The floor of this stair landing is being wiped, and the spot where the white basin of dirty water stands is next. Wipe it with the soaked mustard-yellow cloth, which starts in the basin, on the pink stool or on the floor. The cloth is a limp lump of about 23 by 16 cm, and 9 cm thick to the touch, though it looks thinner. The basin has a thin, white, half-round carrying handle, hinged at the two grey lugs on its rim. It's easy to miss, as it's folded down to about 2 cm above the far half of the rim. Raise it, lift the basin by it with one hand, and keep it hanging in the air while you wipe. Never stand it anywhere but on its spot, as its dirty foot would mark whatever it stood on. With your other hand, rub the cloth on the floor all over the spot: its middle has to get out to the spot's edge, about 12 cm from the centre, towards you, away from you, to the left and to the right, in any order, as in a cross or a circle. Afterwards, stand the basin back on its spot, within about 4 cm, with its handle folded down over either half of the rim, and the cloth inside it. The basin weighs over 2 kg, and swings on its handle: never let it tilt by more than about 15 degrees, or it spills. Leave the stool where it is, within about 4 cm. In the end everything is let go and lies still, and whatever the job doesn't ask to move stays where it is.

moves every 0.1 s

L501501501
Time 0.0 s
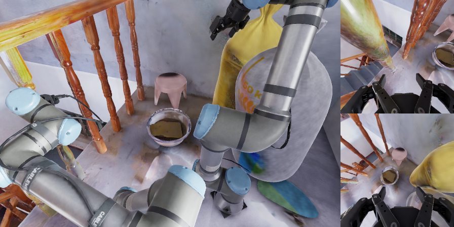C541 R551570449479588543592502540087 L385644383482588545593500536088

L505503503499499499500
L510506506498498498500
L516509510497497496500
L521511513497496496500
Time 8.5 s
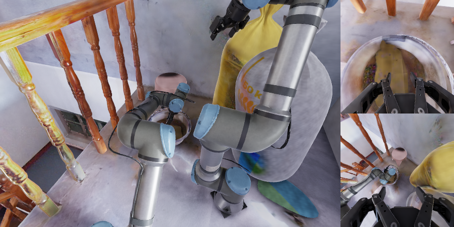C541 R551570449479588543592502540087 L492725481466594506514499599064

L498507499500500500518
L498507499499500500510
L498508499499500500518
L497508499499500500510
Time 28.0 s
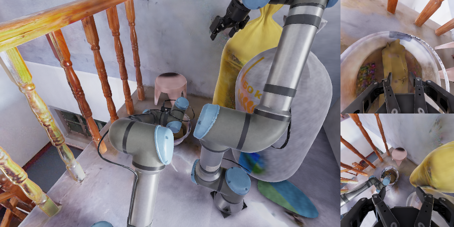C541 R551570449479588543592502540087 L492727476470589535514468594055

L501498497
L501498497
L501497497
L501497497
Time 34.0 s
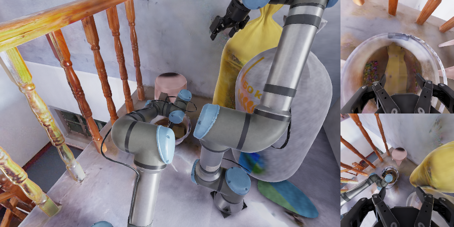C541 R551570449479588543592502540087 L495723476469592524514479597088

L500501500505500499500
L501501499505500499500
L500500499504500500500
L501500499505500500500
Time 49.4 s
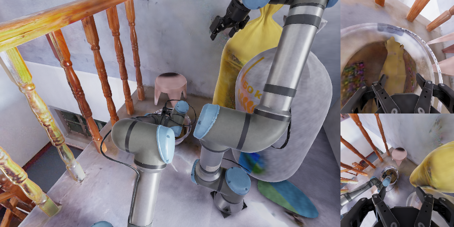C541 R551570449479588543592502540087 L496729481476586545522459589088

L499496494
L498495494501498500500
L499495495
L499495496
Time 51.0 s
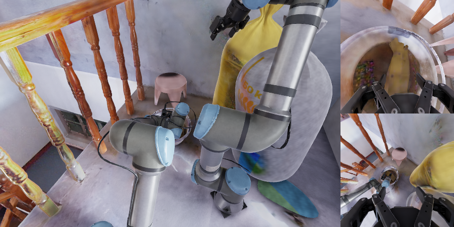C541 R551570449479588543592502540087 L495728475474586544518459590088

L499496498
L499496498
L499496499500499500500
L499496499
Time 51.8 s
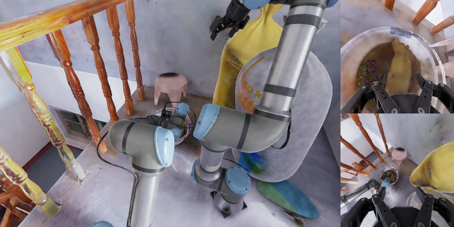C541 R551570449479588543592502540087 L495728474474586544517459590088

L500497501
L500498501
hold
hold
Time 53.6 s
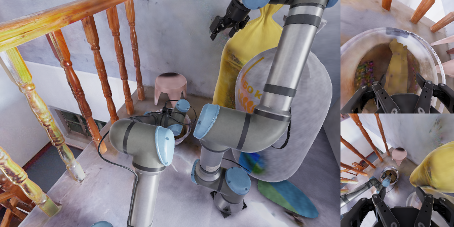C541 R551570449479588543592502540087 L496727476473588540519464591088

L500505502497501501500
L499505502497501501500
L500504501
L500504501498501500500
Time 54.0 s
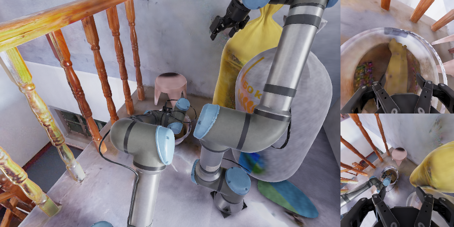C541 R551570449479588543592502540087 L496727477473588538521467592088

L500505501498501500500
L500505501497501500500
L500505501497501501500
L500505501497502501500
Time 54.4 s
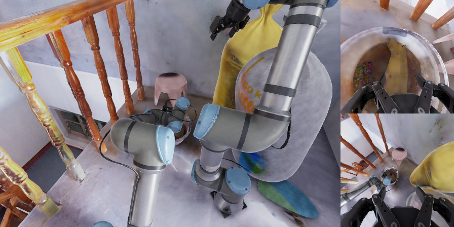C541 R551570449479588543592502540087 L496728478473589536522469593088

L499506501497502501500
L500505501
L499505502497501500500
L500505502
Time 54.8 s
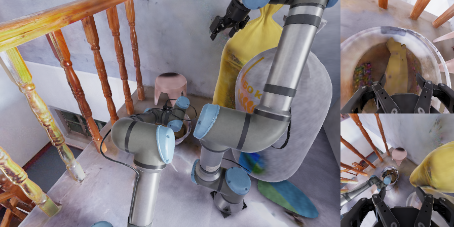C541 R551570449479588543592502540087 L496729478474590534524472593088

L500506501497501501500
L500505500
L500505500497501501500
L500505500496501501500
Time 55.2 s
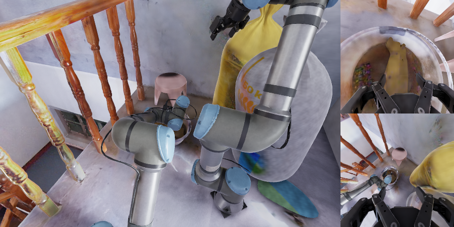C541 R551570449479588543592502540087 L496729479473591532525474593088

L500506500495501501500
L500506500496501501500
L500506500495501501500
L500506500494500502500
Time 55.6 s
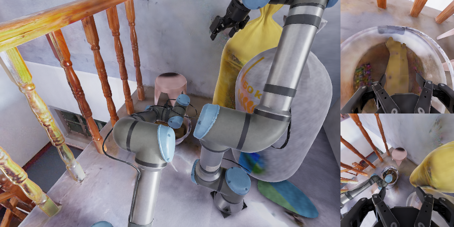C541 R551570449479588543592502540087 L496730479472592528526480594088

L500505499494500501500
L499506499494500502500
L500506498494500501500
L500506499495500502500
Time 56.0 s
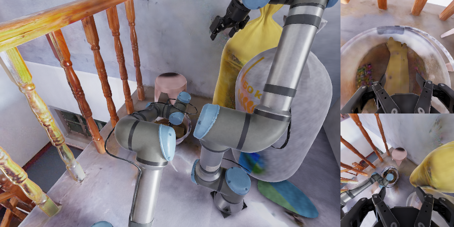C541 R551570449479588543592502540087 L496731479470593521526486596088

L500507498494500501500
L500500500500500500500
L500500500500500500500
hold
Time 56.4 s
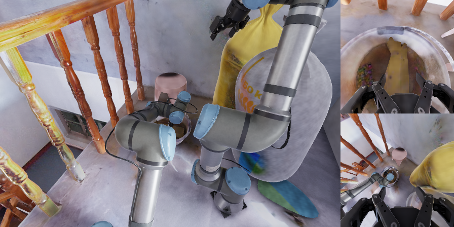C541 R551570449479588543592502540087 L496730480470593521526487596088

hold
L500503499
L500503499
L500503499
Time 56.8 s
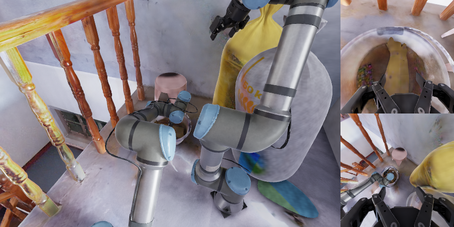C541 R551570449479588543592502540087 L496730480470593520526488596088

L500502499
L500502499
hold
hold
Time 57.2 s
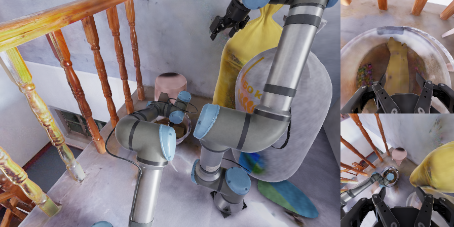C541 R551570449479588543592502540087 L496730480470593520526488596088

hold
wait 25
L499494494502501499486
L499487488503502498486
L499487488503502498460
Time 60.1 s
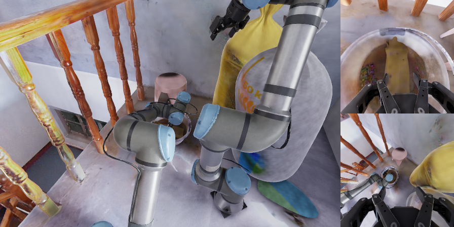C541 R551570449479588543592502540087 L496728477471593523528486595073

L499493493501501499471
L499495498501500500472
L499496497501500500488
L499498497
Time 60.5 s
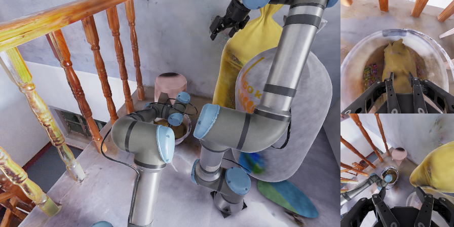C541 R551570449479588543592502540087 L495727475472593524528484595045

L499497497
L500497498
L500497498
L500497498
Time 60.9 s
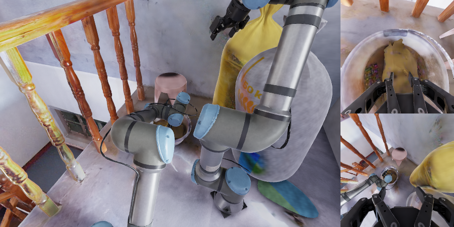C541 R551570449479588543592502540087 L495727475472593524528484595045

L499497497501501500500
L499496497
L500496498
L500496498
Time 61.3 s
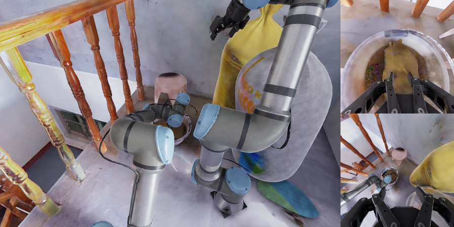C541 R551570449479588543592502540087 L495727474472593525529484594045

L500496498
L500496499
L500497500
L500497501
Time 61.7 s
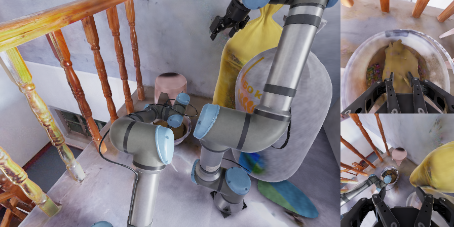C541 R551570449479588543592502540087 L495726473472593525529484594045

L500497501
L500497501
L500497501
L500498501
hold
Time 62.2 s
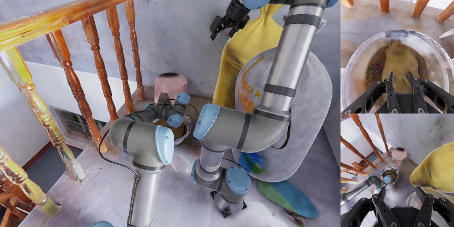C541 R551570449479588543592502540087 L495726473472593525529483594045

hold
hold
hold
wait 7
L500500500500500500506
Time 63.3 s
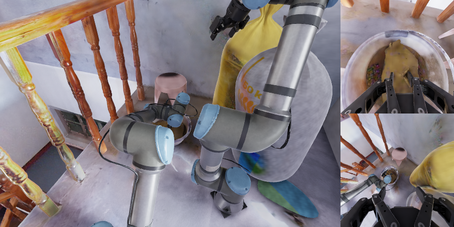C541 R551570449479588543592502540087 L495726473472593525529483594045

L501500500500500500506
L501501501500500500505
L500502501
L500504500
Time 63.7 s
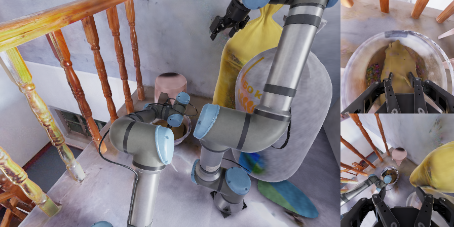C541 R551570449479588543592502540087 L495725474472593526529483594051

L500506499
L500506499
L500506499498500500500
L500506499
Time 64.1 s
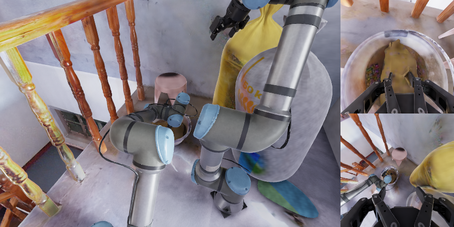C541 R551570449479588543592502540087 L495726474472593525529483594051

L500506499
L500506499
L500506499
L499507499498500501500
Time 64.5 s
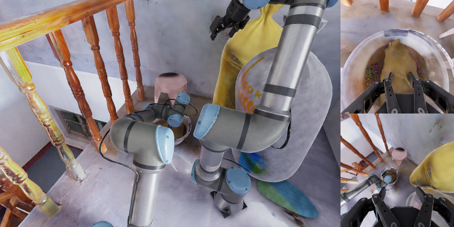C541 R551570449479588543592502540087 L495727474472593525529484594051

L499507499
L500507499
L500507499
L500506499
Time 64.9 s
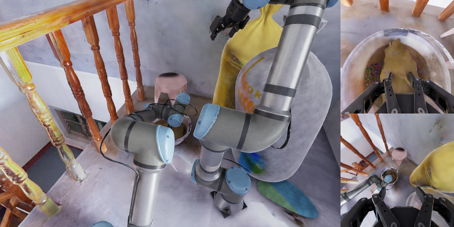C541 R551570449479588543592502540087 L495727474472593524529485595051

L500507499498501500510
L500500500500500500510
L500500500500500500510
hold
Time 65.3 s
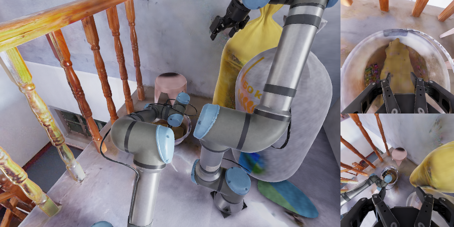C541 R551570449479588543592502540087 L495727475472593524529484595061

hold
hold
hold
hold
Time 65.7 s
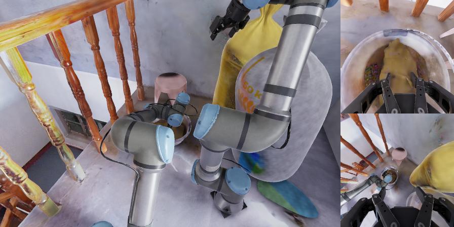C541 R551570449479588543592502540087 L495727474472593524529484595061

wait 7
L500499500500500500493
L500498500501500500493
L500497500501500500494
L500497500502500500500
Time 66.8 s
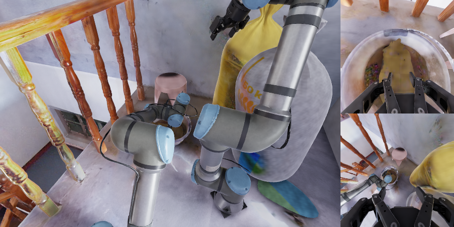C541 R551570449479588543592502540087 L495727474471593524529484594054

L500496501
L500496501
L500497501502501499495
L501498500503501499495
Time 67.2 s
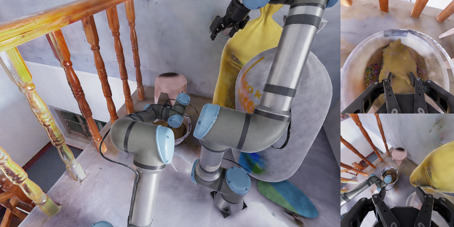C541 R551570449479588543592502540087 L495727474472592526529482594052

L501499500504500498495
L500501499503499499500
L500502500
L500502500502500499500
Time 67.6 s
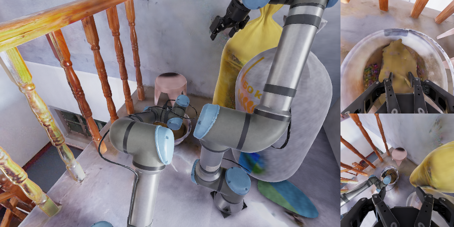C541 R551570449479588543592502540087 L495727474473592529529479593050

L500502501
L500503500502500499500
hold
L500502499502499500500
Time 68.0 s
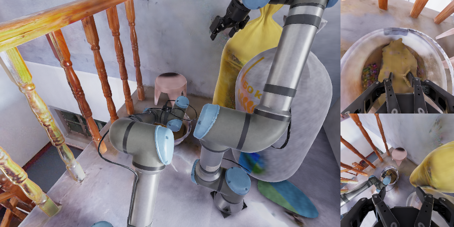C541 R551570449479588543592502540087 L495728474474591531529476593050

L499501498502499500500
L499501497
L499501497502500499500
L499501497
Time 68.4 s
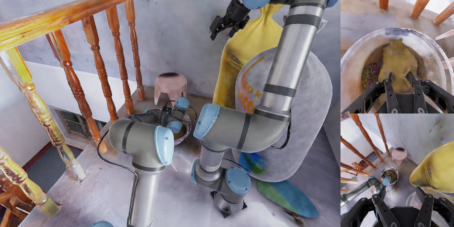C541 R551570449479588543592502540087 L495728473474590534528473592050

L499501496
L499501497501500499500
L499502497502499499500
L499502497
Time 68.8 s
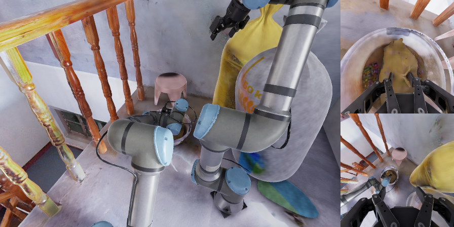C541 R551570449479588543592502540087 L495728473475590536527471592050

L499502497
L499502496501500500500
L500502496
L500500500
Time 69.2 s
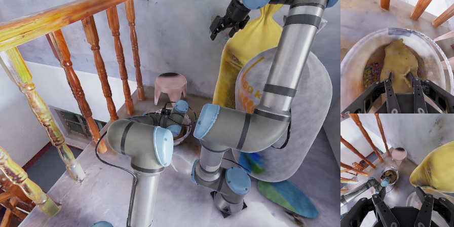C541 R551570449479588543592502540087 L495728472475589537527469591050

L500500500
hold
hold
hold
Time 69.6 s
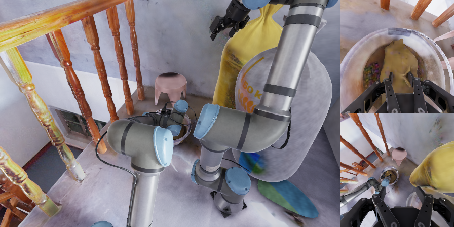C541 R551570449479588543592502540087 L495728472475589537527470591050

hold
hold
L500500500500500500490
L500500500500500500490
L500499500500500500460
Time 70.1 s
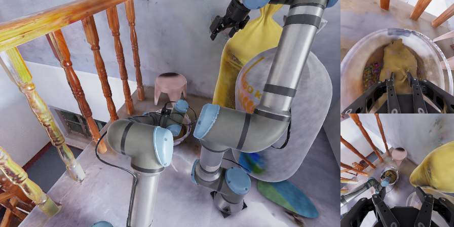C541 R551570449479588543592502540087 L495728472475589537527469591042

L499500499500500500460
L499500499500500500460
L500500499500500500460
hold
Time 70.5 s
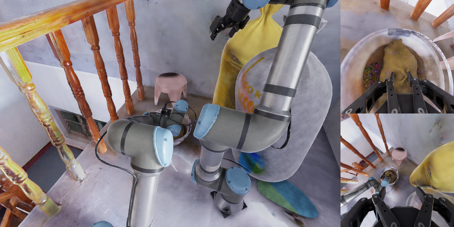C541 R551570449479588543592502540087 L495728472475589538527469591042

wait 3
L500497500
L500494500
L500490500
L500486501
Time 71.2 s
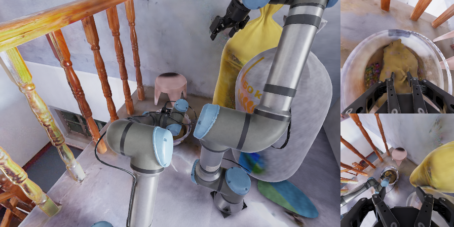C541 R551570449479588543592502540087 L495726471475589537527470591041

L500483501
L500481501
L500481501
L500481502
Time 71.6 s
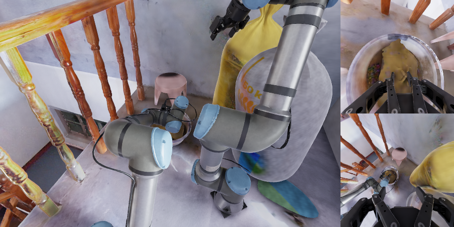C541 R551570449479588543592502540087 L495720471475589537527470591041

L500482502
L500483501
L500489501
L500494501
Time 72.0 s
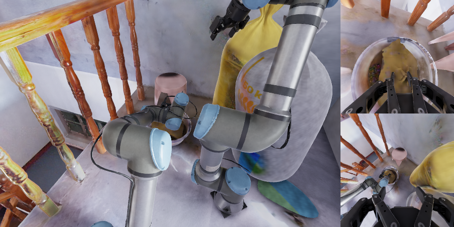C541 R551570449479588543592502540087 L495716471475589537527470591041

L500497502
L500497501
L500498501
hold
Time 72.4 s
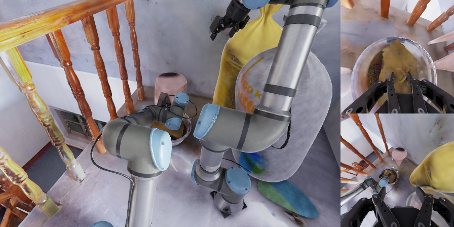C541 R551570449479588543592502540087 L495715472475589537527469591040

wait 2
L500496500
L500492500
L500482500
L500474501
L500463500
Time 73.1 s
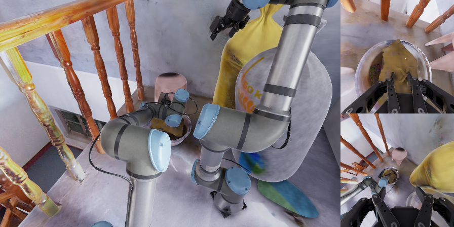C541 R551570449479588543592502540087 L495710472475589537527470591040

L499458499
L489460491500504500490
L480467483500508500490
L479482481500509500490
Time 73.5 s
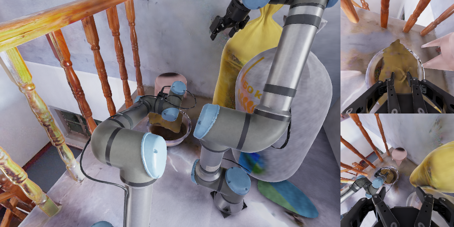C541 R551570449479588543592502540087 L490695468477589539532469590040

L485492486500507500490
L488500490500505500490
L487500490500505500490
L487500489500505500490
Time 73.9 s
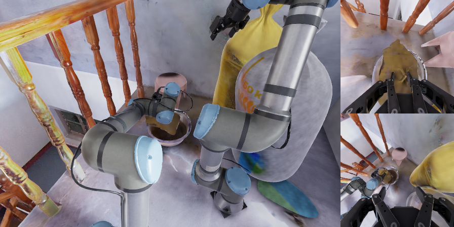C541 R551570449479588543592502540087 L485694464480589540539469587040

L488500489500505500490
L492500492500503500490
L492501492500503500490
L490501491500504500490
